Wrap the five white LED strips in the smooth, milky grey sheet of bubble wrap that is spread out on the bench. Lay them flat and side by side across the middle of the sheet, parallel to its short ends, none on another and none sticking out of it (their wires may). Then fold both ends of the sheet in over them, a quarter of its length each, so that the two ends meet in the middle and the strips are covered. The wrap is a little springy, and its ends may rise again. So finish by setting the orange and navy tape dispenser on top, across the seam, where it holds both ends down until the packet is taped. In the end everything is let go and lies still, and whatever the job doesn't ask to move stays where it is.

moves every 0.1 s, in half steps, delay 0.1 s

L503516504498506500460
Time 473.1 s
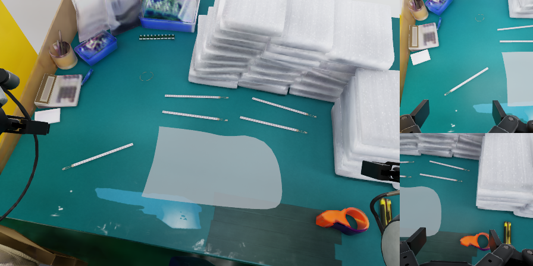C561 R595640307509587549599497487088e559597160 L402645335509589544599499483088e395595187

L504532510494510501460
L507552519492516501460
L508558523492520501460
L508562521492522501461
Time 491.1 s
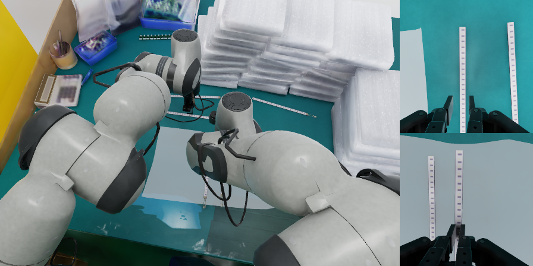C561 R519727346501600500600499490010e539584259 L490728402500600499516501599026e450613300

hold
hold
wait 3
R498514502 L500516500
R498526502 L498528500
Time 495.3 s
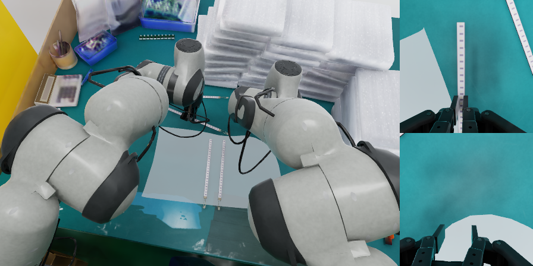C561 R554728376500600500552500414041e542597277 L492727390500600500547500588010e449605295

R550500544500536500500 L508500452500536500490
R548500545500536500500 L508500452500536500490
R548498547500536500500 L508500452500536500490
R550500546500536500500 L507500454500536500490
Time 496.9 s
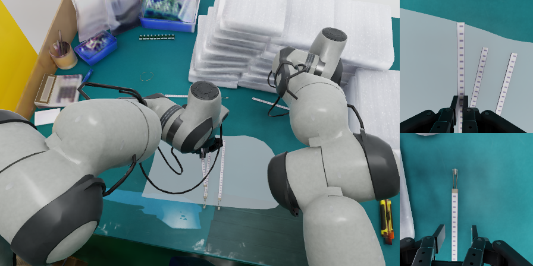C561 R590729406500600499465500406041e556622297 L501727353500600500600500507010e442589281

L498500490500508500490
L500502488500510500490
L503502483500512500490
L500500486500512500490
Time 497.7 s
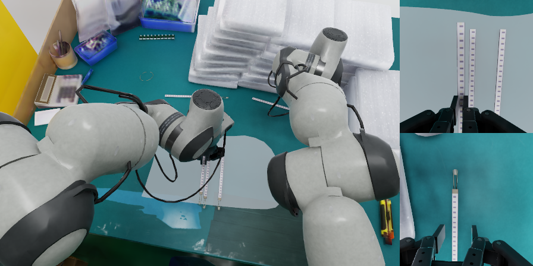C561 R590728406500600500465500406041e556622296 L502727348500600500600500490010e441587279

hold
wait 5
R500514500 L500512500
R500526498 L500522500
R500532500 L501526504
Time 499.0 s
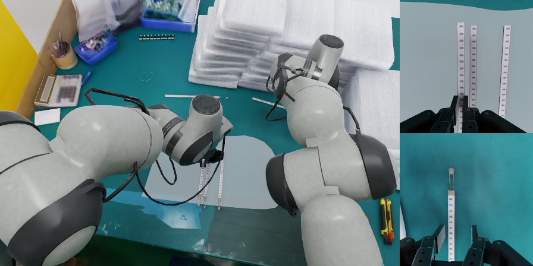C561 R590734405500600500465500406041e556625297 L501732348500600500599500489010e443589281

R501516504 L502516502
R501512504 L504510501
R501510504 L502508502
R501506504500502500460 L502506502500500500514
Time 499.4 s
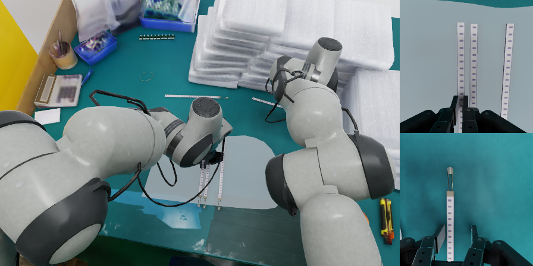C561 R590737405500600500465500406041e556626298 L502734348500600500599500489010e444591281

R501504504500502500460 L502504502500500500508
R501502504500500500461 L504500499500500500507
R500502502500500500471
R500502502500500500481
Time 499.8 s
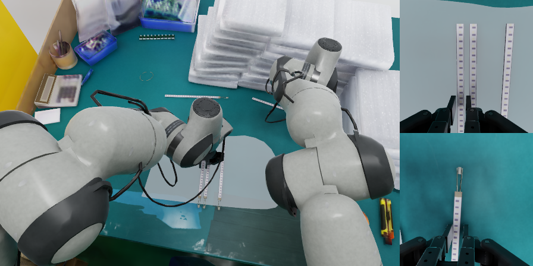C561 R590737405500600500464500407015e556626298 L502735348500600500599500489017e444591282

R500502502500500500490
R500500502500500500490
R500500500500500500490
hold
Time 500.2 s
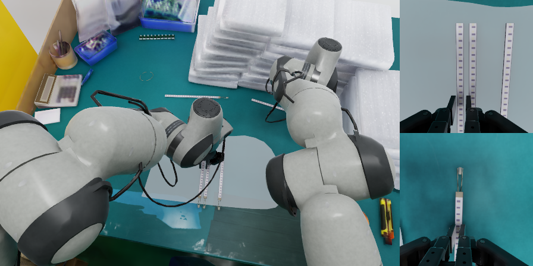C561 R590737406500600500464500407010e557627298 L502735348500600500599500489017e444591282

hold
R500484498 L498486502
R500466498 L498470502
R484448488498488500490 L491462522500486500512
R471442474498478500490 L486466537500476500512
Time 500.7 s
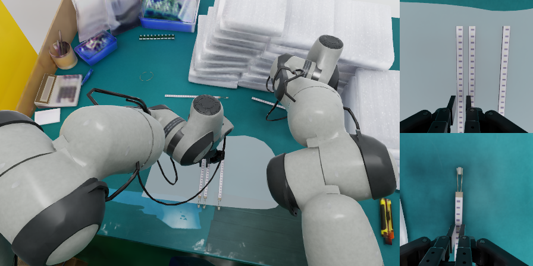C561 R590733406500600500466500406010e556624297 L502731349500600500600500492019e443590281

R458464464500470500490 L482486552500472500509
R455486459500464500490 L486498553500468500500
R453502459500462500490 L485504555500466500500
R453500463502464500490 L485502555498468500500
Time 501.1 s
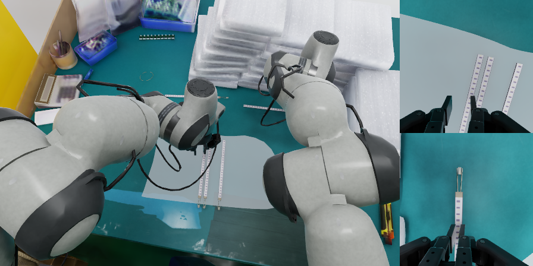C561 R580727399500600499490499401010e552614292 L498728359500600500599500515029e443591283

R453496461502464500490 L485500555498468500500
R455496459500462500490 L487500557500468500500
R455498459500462500490 L487502555500468500500
R455498463500464500490 L484500553500466500500
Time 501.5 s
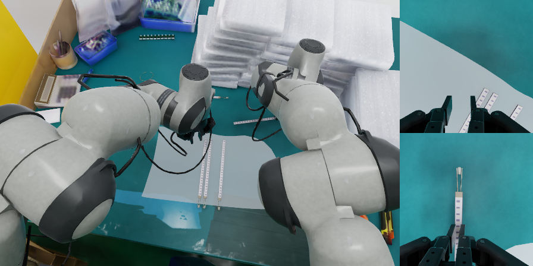C561 R570727392500600499519499402010e548607287 L495728371499600500592500539029e444595288

R453498461500464500490 L485498555500466500500
R453498461500462500490 L487500555500468498500
R455498461500462500490 L487502555500468498500
R455498461500464500490 L483502558500468500500
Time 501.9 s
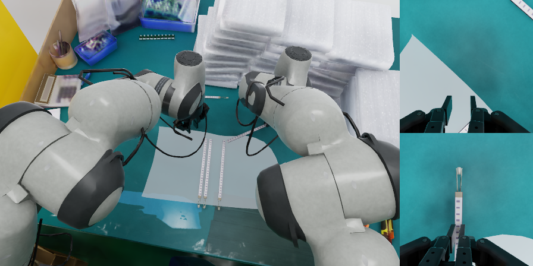C561 R560727385500600499546499411010e546601282 L491728383500600500579500561029e445600293

R453498461502464500490 L485498555500468500500
R453498461502462500490 L489498555498468500500
R455498459500462500490 L487500555498468500500
R455498461500464502490 L485502559500468500500
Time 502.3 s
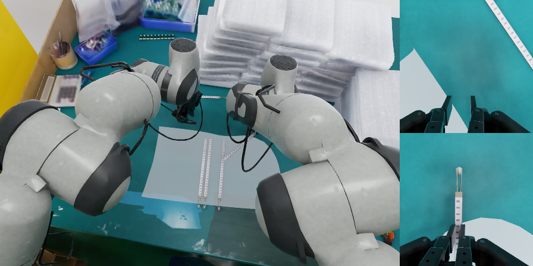C561 R549727377501600500569499428010e545596277 L487728394499600500561501579029e446606298

R455498463500464502490 L487500557500468498500
R455498461500462500490 L487498555500468498500
R455498461500462500490 L485498557500468500500
R453498461500464500490 L485500557500466500500
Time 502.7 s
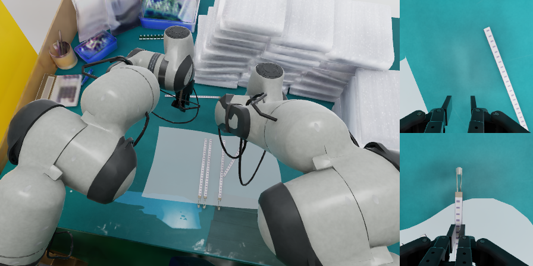C561 R539727370500600500587500450010e544593273 L484728406500600500540500592029e445613304

R461498462500468500490 L488502551500470500500
R466498469500472500490 L491500544500476500500
R474498476500478500490 L493498534500480500500
R489498486500488500490 L499498518500490498500
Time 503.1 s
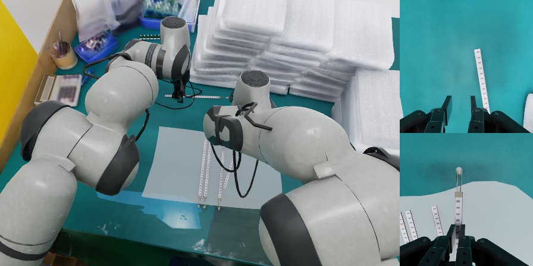C561 R530727363500600500596500472010e544590270 L481729416499600500519500598029e444621309

R490498487500490500490 L497498517500492498500
R489498486500488500490 L497498517500490498500
R485498484500488500490 L497500519500490500500
R490500487500490500490 L499500516500492500500
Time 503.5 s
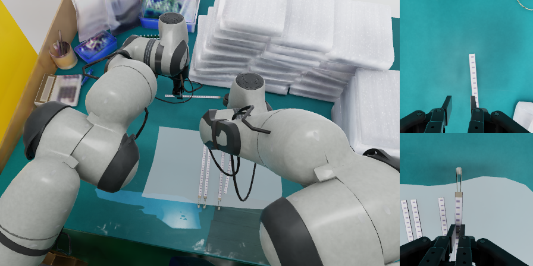C561 R527727361500600500598500480010e543589269 L480729420500600500512500599029e443625312

R492500489500490500490 L498500514500492500500
R492498489500490500490 L496498515500492500500
R490498487500492500490 L496500515500492498500
R494498489500494500490 L500500510
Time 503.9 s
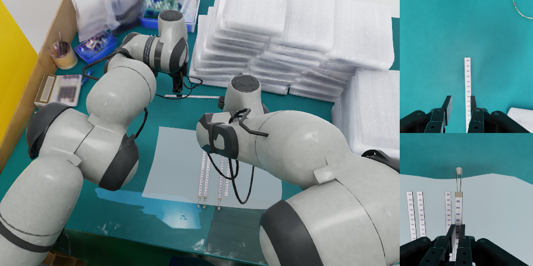C561 R525727360500600500599500487010e543589268 L479729423499600500505500600029e442628313

R499498492 L501500504
R501498496
R501498496
R501500496
R501500496
hold
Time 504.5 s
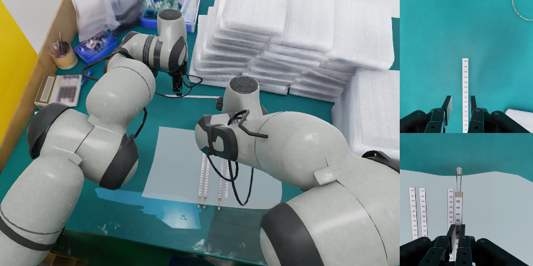C561 R524727359500600499599499489010e543588268 L479729424500600500504500600029e441630314

hold
hold
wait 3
R500512502 L500514500
R501520504 L500526500
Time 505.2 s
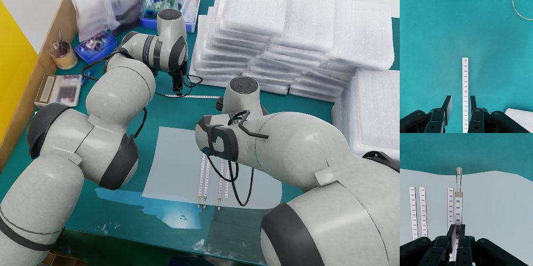C561 R524727358501600500599499489010e543588268 L479729424500600500504500600029e441630314

R499526504 L500532502
R497520505 L501524504
R497514505 L501514504
R499514504 L503512504
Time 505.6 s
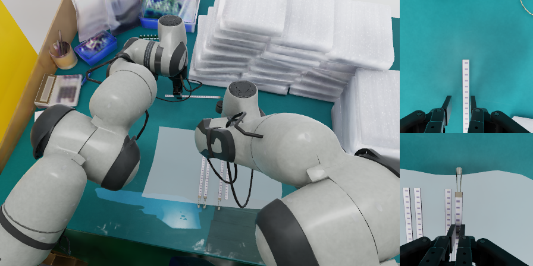C561 R524731359501600500599499490010e542590269 L478734423500600500504500600029e442632315

R499518504 L503516504
R496518503 L503516504
R496514503 L501512504
R496510503 L500510502
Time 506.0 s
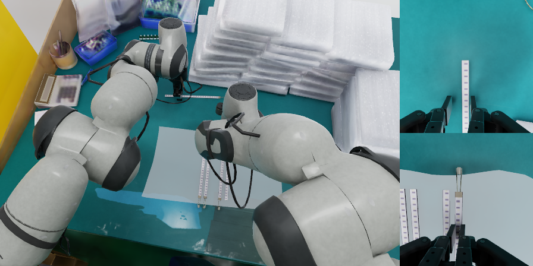C561 R524734359501600500599499490010e542592271 L478737423500600500504500600029e442634315

R498506502500500502514 L502506502500500500470
R498502502500500502508 L502504502500500500470
R498502502500500502508 L503500504500500500474
L500500502500498500484
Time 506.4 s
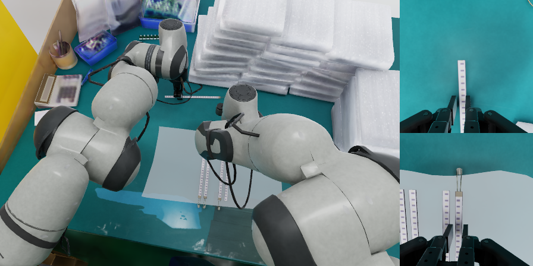C561 R524734359501600500599499490017e542592271 L479738424500600500505500600013e442635315

L500502502500498500490
L500502500500500500490
L500500502500500500490
hold
hold
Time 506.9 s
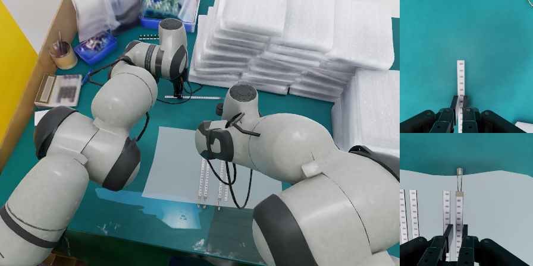C561 R524735359500600500599500490017e542592271 L479738424500600499504501600010e441635316

hold
hold
R500488500 L500484498
R500478500 L500466498
R507464495500500500516 L505448483500512500490
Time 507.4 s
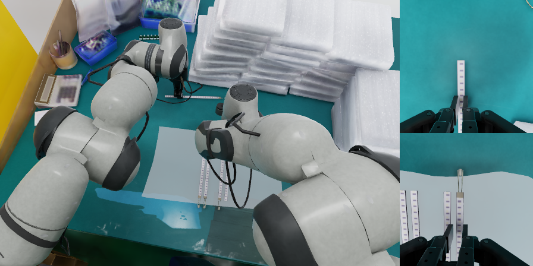C561 R524734359500600500599500490017e542592271 L479736424500600500504500600010e442634315

R514460489500500498516 L509446468500522502490
R528470483500502498514 L514468451500530500490
R533482480 L514488447500536500490
R541494479 L512502447500536500490
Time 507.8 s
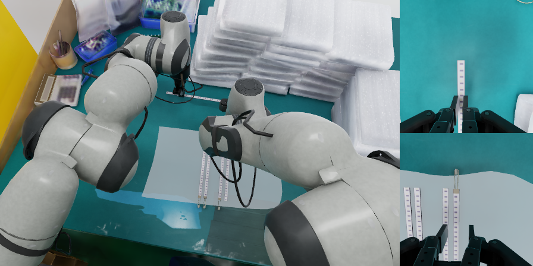C561 R527727358500600500599500489034e545588267 L481727417500600499523501597010e443623310

R539496479 L514502449502536500490
R539496477 L516498447502536500490
R539496477 L513498445500536500490
R539498479 L512498447500536500490
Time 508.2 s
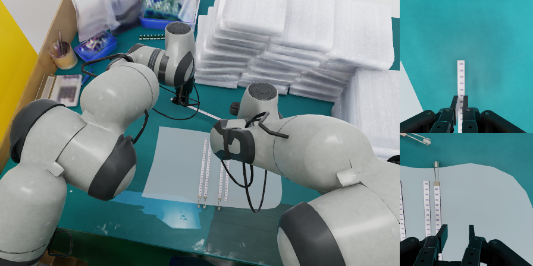C561 R535727354500600500599500489034e548585265 L485727406499600500549501587010e445613305

R539498479 L514500449500536498490
R539498479 L514500447502534498490
R539496479 L514500447502536500490
R539498479 L512498447502536500490
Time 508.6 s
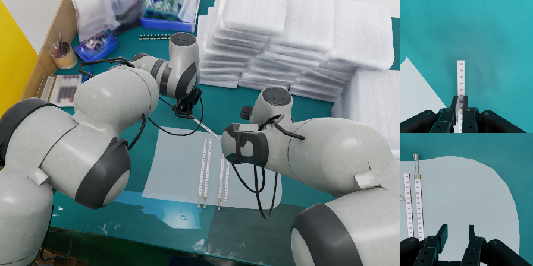C561 R543727350500600500599500489034e551583263 L488727395500600500571500571010e444606300

R539498479 L514498447500536500490
R539498477 L512498449500536500490
R539496477 L514500449500534500490
R537496478 L514500447500536500490
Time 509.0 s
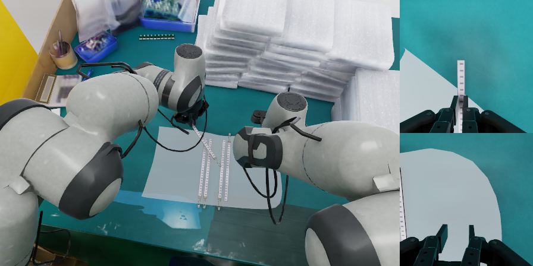C561 R551727346500600500599500489034e555581261 L492727384499600500587501548010e443600295

R537498480 L512500447500536500490
R539498479 L512498449502536498490
R539498479 L514498449502536498490
R522498486 L505500469500520500490
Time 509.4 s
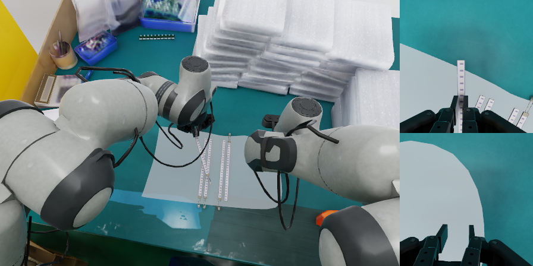C561 R559727343500600500599500489034e558579259 L495727373500600500598500522010e442596291

R518498487 L504500473500516500490
R520498487 L506500473500522500490
R526498486 L508500464500522500490
R515496491 L503498481500512500490
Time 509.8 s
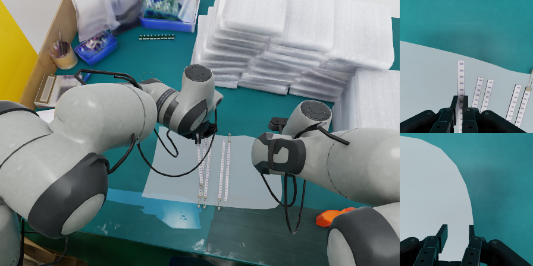C561 R564727340500600500599500489034e559578258 L497727367500600500600500506010e441593289

R509498492 L500498488500508500490
R509500490 L502500488500510500490
R514498489 L505500481500512500490
R513498492 L504498485500510500490
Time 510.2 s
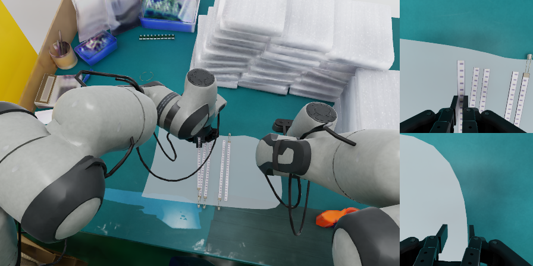C561 R566727339500600500599500489034e561578258 L498727364499600500600501498010e441592287

R511498492 L500498486500508498490
R511498492 L502498486502510498490
R509498492 L502500486500510500490
R505496493 L499500492
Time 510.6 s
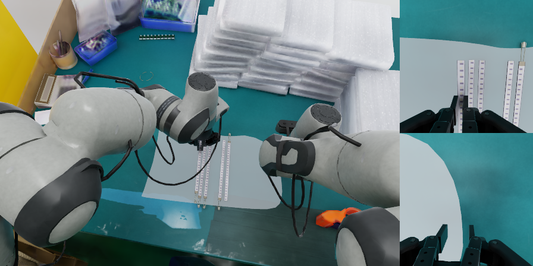C561 R569727338500600500599500489034e561578257 L499727361500600500600500491010e440591286

R501498496
hold
hold
hold
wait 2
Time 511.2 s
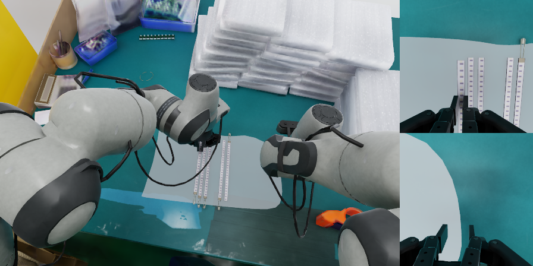C561 R569727338500600500599500489034e562577257 L499727360499600500599500489010e440591286

hold
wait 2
R500520502 L500516500
R499534504 L498528502
R499538506 L501530504
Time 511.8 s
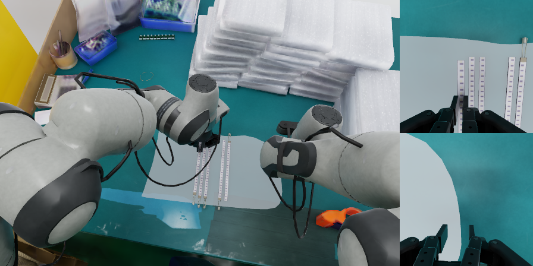C561 R569728337500600500599500489034e561578258 L499728360499600499599501489010e441591286

R499530506 L501526506
R499520504 L503520504
R500518502 L502518502
R499514504 L504514501
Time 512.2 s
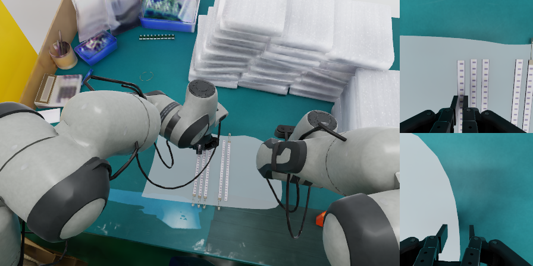C561 R569734338500600500599500489034e560580262 L498734360499600499599501489010e442594288

R499510504 L504508501
R499506504498498500466 L503504504502500498514
R500504502498500500466 L502504502502500498508
R498502502500500500469 L502496500500500498508
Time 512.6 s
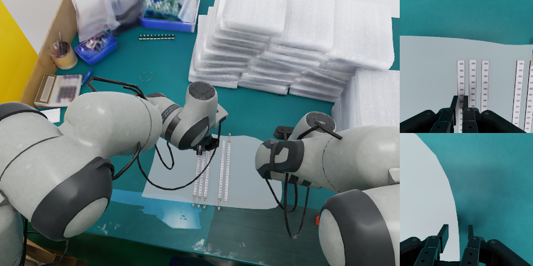C561 R569735338500600500599499489026e559581264 L499735361500600500599500489014e443594289

R500502502500500500479 L502488500
R500502500500500500488 L500482500
R500502500500500500492 L500484500
R498502500500500500492 L500494500
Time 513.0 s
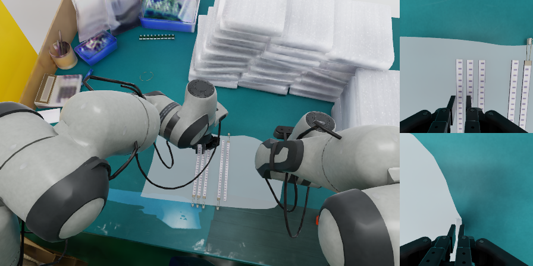C561 R569735338501600500599499489008e559582264 L499732361500600500599500489018e442593288

R498502500500500502491
hold
hold
hold
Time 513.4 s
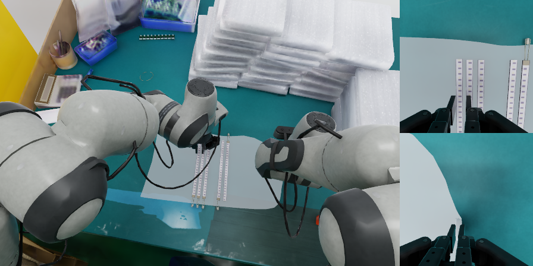C561 R569736338500600500599500489008e559582264 L499732361500600500599500489018e442593288

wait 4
R500488500 L498484500
R500474500 L498470498
R494452499 L473468494500498502516
R489440496 L448480490500498502516
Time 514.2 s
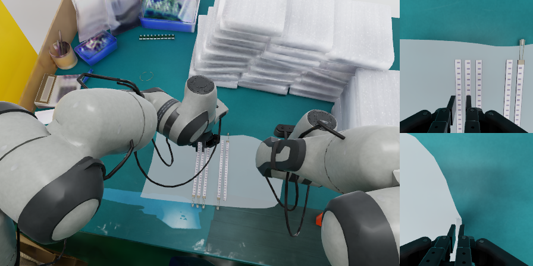C561 R569733339500600501599500489008e560580262 L498728361500600500599500489019e440591287

R481436497 L434496491500500500513
R479438497 L438498490
R471442499 L440498490
R465446500 L440498490
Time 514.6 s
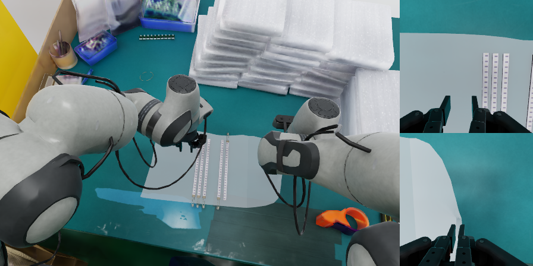C561 R564720339499600501599501489008e562575253 L485727359500600500599500489034e434586285

R460452501 L440498490
R456456501 L440500490
R449464500 L441498489
R447468501 L440498490
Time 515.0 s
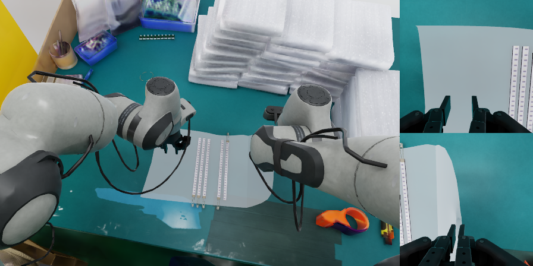C561 R554710340499600501599501489008e563573246 L473727358500600500599500489034e429583283

R446478503 L440498490
R444482503 L440498490
R442492504 L440498492
R440500506 L440498492
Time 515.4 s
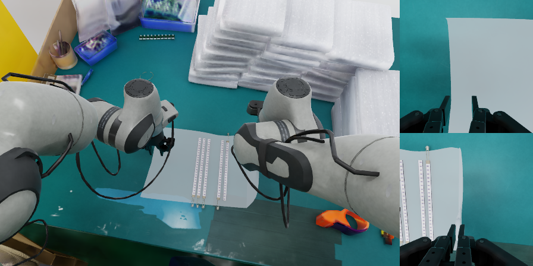C561 R542706341499600501599501489008e562573245 L460727356500600500599500490034e424580281

R442512508 L464498494
R442516506 L489500496
R444524505 L506500497
R446528507
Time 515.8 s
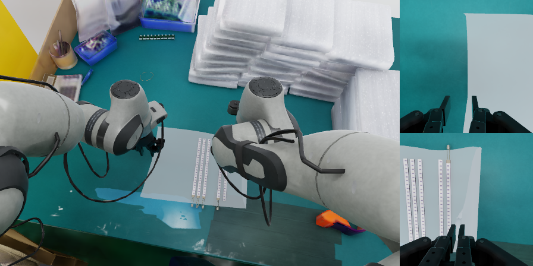C561 R529708342500600500599500490008e557575249 L454727355500600500599500489034e421578280

R451538508
R455542508
R461548507
R466546506
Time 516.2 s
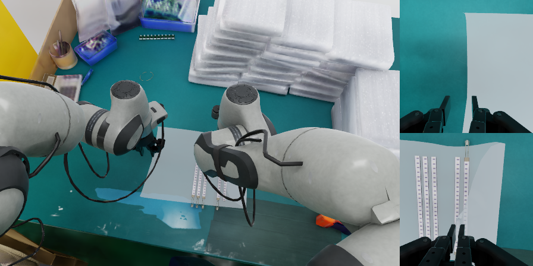C561 R519717344500600500599500489008e551578255 L454727355500600500599500489034e421578280

R480530503
R488524502
R492522501
R490528502
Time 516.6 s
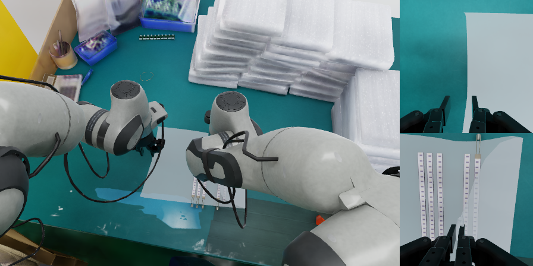C561 R514724344500600500599500489008e546582260 L454727355500600500599500489034e421578280

R492524503
R494514503
R498506500
R498508500
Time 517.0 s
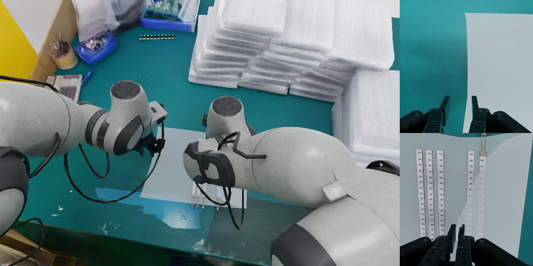C561 R513728344500600500599500489008e544584262 L454727355500600500599500489034e421578280

R500510500
R498514500
R498514502
R498510502
